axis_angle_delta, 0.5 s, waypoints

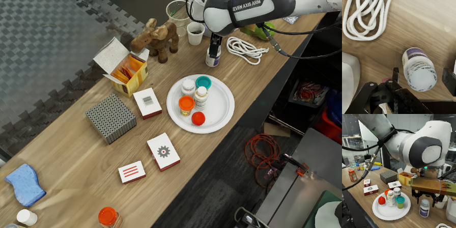R 607 -222 75, 0 0 -100, -43 90 0, 62. Camera 281 404 898, 30 -36 -88, -77 -64 0

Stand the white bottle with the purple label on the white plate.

position: -0.1 0.1 0.1; rotation: 0.31 -0.43 -0.85 0.6; gripper: 0.2
